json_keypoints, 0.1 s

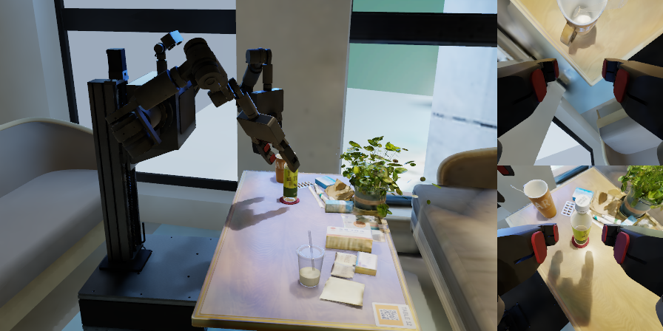R 470 72 187, 38 46 -80, 77 -64 0, 106. L 383 423 137, 1 -2 -100, -71 -70 1, 106. Camera 517 -1776 850, -10 93 -34, 99 10 0
{"right": {"points": [424.5, 16.7, 283.3, 422.0, 112.5, 187.5, 518.6, 31.6, 187.0]}, "left": {"points": [382.3, 426.2, 256.6, 338.6, 379.1, 137.2, 428.1, 467.8, 136.0]}}

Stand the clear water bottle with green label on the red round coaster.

{"done": true}
